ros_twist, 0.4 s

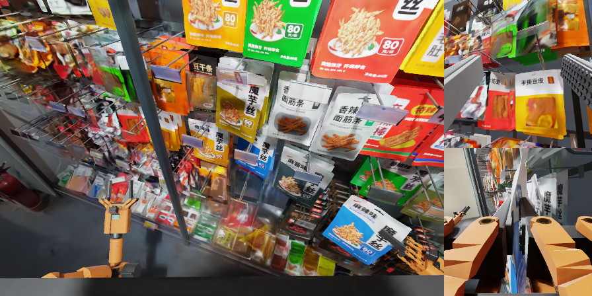R 322 -520 103, 67 72 18, 74 -65 -16, 4. L 537 384 91, 81 1 59, 1 -100 0, 72. Base. Camera 53 -1 763, 70 -1 -71, -1 -100 0

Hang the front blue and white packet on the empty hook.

right_twist: {linear: {x: 0.082, y: -0.034, z: 0.008}, angular: {x: 0.06, y: 0.02, z: 0.10}}
right_gripper: {position: 0.000}
left_twist: {linear: {x: 0.000, y: 0.000, z: 0.000}, angular: {x: 0.00, y: 0.00, z: 0.00}}
left_gripper: {position: 0.072}
cmd_vel: {linear: {x: 0.000, y: 0.000}, angular: {z: 0.008}}
